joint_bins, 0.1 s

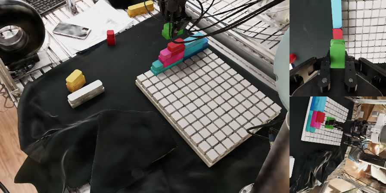R joints -21 -78 79 -91 -91 78, 570 -107 197, -1 0 -100, -99 14 1, 31. Camera 133 387 716, 45 -40 -80, -65 -76 2

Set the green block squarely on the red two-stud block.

128 128 128 128 128 128 0
